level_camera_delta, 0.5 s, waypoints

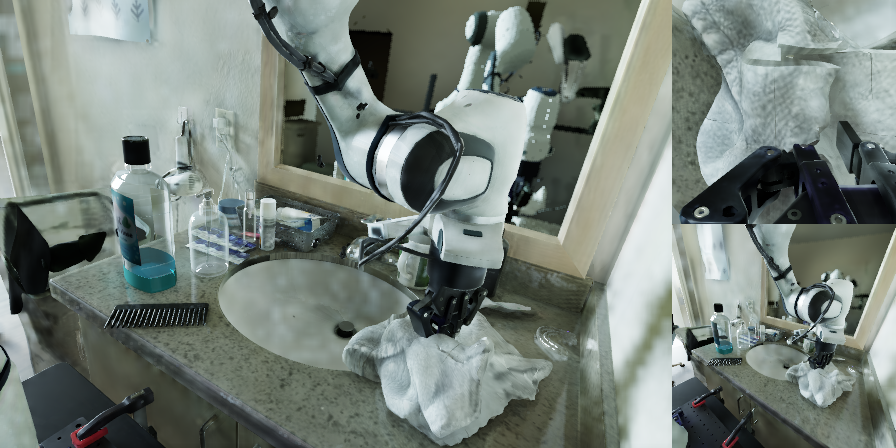R 183 367 448, 1 100 -2, 84 0 54, 25. Camera 427, 4 39 92, 100 -10 0

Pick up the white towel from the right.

R495502503503501501475
